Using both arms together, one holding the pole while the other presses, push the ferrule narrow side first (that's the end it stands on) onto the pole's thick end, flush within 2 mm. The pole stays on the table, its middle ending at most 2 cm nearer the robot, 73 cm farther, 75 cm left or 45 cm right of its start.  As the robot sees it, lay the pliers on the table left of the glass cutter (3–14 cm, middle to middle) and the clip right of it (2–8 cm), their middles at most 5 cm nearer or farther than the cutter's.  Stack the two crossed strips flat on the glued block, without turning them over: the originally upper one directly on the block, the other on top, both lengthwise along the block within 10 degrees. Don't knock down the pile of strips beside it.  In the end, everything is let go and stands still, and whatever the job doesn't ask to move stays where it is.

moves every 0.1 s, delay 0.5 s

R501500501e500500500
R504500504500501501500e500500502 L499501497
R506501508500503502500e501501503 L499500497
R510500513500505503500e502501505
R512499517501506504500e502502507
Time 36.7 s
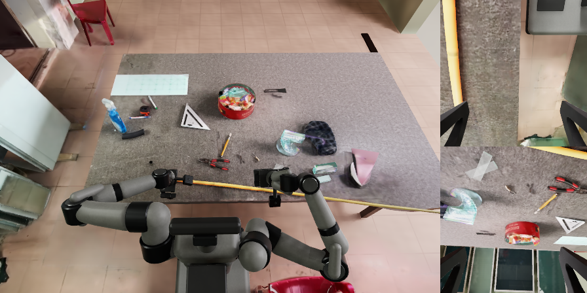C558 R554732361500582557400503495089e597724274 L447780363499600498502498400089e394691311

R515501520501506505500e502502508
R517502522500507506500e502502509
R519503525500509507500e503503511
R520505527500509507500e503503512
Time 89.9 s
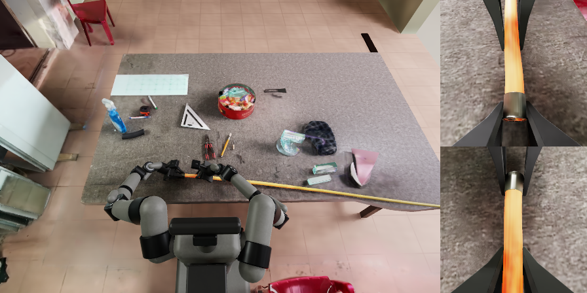C558 R473807394430572505508501600017e563755323 L457808395583555490487500401021e408732326

R497498499 L511499497
R497498499 L511499497
R497498499 L511499497
R497498499 L511499497
R497498499 L511499497
R497498499 L505498497500501499490
R497498499 L500497498
R498498499 L498497498500501500490
R498498499 L495497498
R498499499 L497497499500500500523
R498499499 L500498499500500500523
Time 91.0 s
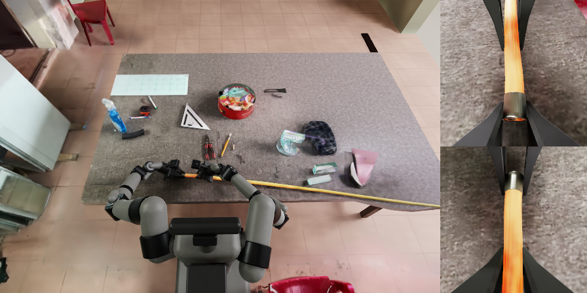C558 R474807394431572505508501600017e563755323 L457808395583555490487500401021e408733326

L501498499500501499519
R502502499 L499498500
R503504499 L499498500
R503504499 L499498500
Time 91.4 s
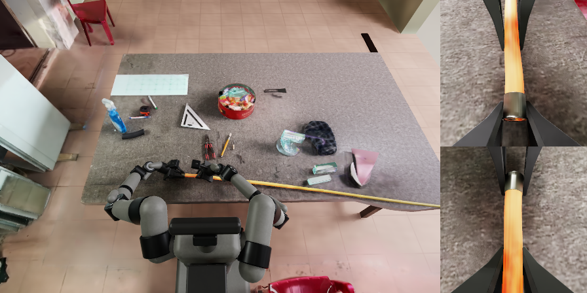C558 R473806394430572505508501600017e563755323 L457808395583556490487501401022e408732326

R503504499 L500498500
R503503499 L499498500
R502502500
R501502500
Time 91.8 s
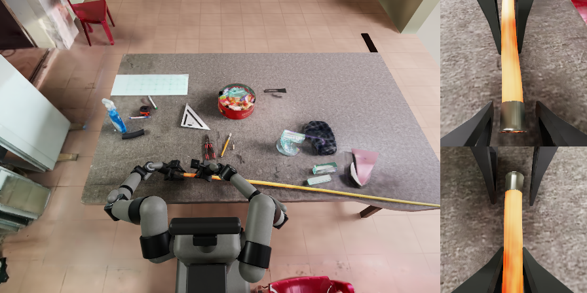C558 R472805394429571505508501600017e562755323 L458808394583555489486501401041e408732326

hold
hold
R500502500 L498492501
R500505500 L496485501
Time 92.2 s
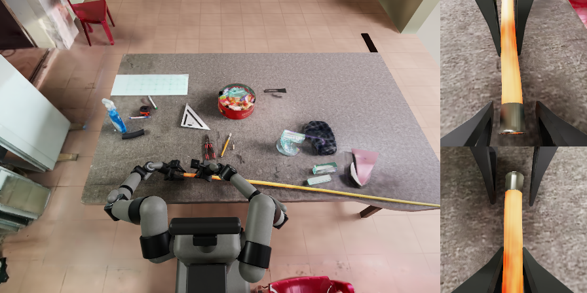C558 R472805394429571505508501600017e562755323 L458808394583555488486501401041e408732326

R500506500 L489477501500499506500
R501507500 L485470503501499510500
R500506500 L483469507504499513500
R500506500 L481475508504499515500
R499506501 L486483504502499513500
R499506502 L489489502502499511500
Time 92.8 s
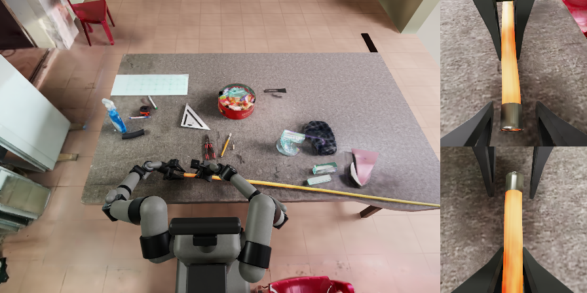C558 R472806394429571505507501600017e562755323 L457804393582556487486499401041e405728325

R499505502 L491494501502500508500
R499504502 L493496501501500505500
R500502502501501500524 L495499502501499503500
R499501502501501500524 L497501500
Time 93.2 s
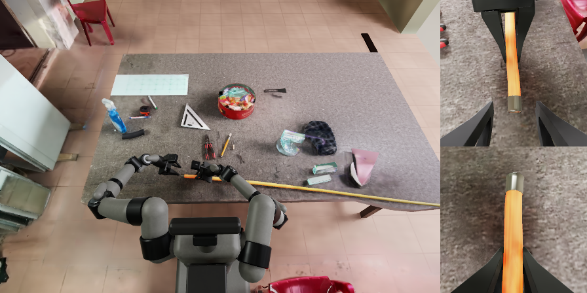C558 R472809393429570504507502600017e562755323 L452792395572569490486500401041e400716323

R500501502501501499520 L497503500
R501501502 L497502501
R502502502 L497502501
R503502503 L497502501
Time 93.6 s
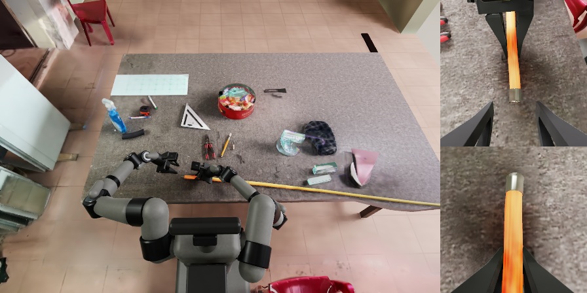C558 R472810393429570503507502600019e561756323 L451790396568573491486500401041e398711322

R502501502 L497501500
R501501502
hold
hold
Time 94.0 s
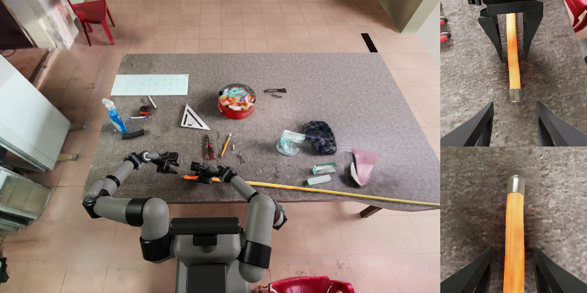C558 R472810393429570504506501600039e561756323 L451790395567573491486500401041e398711322

hold
hold
R501493500
R500485500
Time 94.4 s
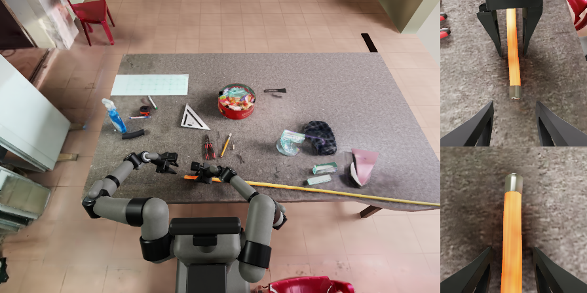C558 R472810393429571504507501600039e561756323 L450791395567574491487501401041e398711322

R502473499
R506466500
R512467499
R517470498
R519477498
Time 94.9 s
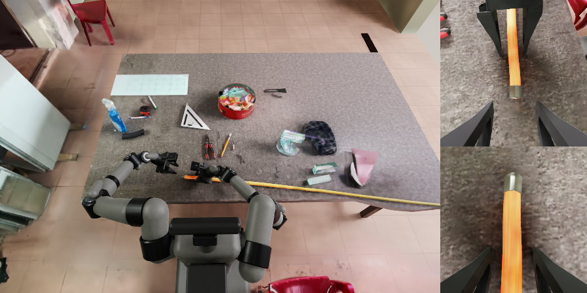C558 R472808393430571505508501600039e562755323 L450791395567574491487501401041e398711322

R516483498
R510489498
R508492499
R505496499
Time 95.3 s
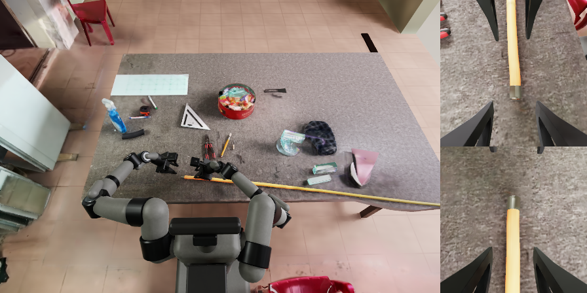C558 R475795393429570505508500600039e566752323 L450791395567574491487501401041e398711322

R503497500
R502498500
R501498500
R501498500
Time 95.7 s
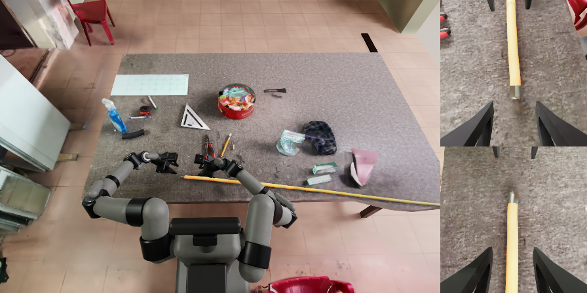C558 R479790393430571505508500600039e570750323 L450791395567574491487501401041e398711322

R501498500
hold
hold
hold
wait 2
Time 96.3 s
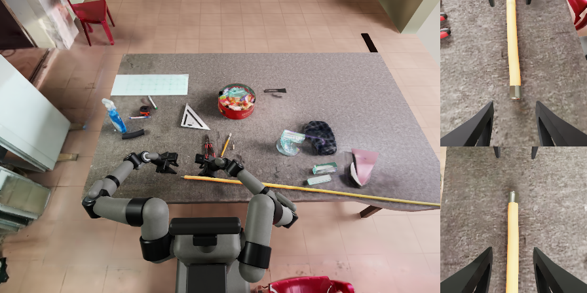C558 R479790393430571505508501600039e571749323 L450791395567574491487501401041e398711322

hold
hold
hold
hold
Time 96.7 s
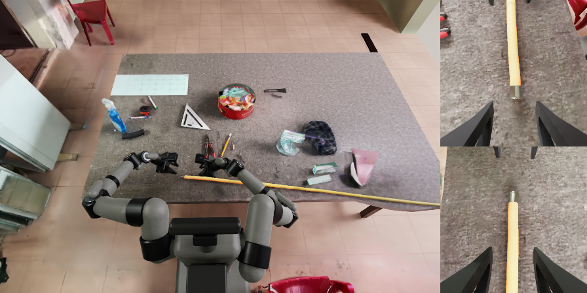C558 R479790393430571505508501600039e571749323 L450791395567574491487501401041e398711322

hold
hold
hold
hold
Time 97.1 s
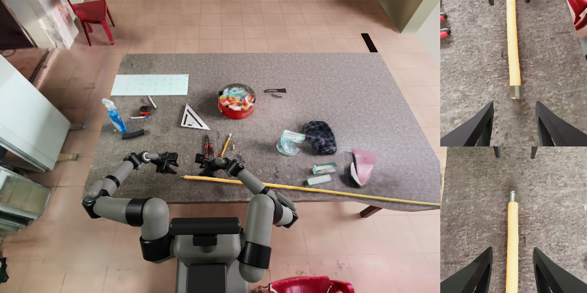C558 R479790393430571505508501600039e571749323 L450791395567574491487501401041e398711322

hold
hold
hold
hold
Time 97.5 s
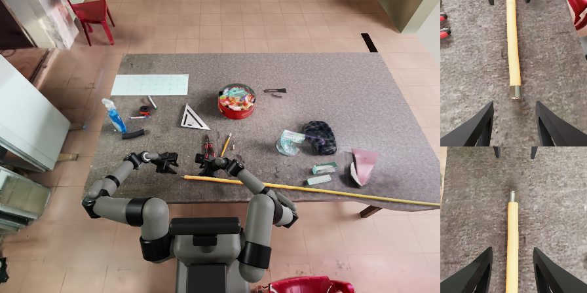C558 R479790393430571505508501600039e571749323 L450791395567574491487501401041e398711322

done
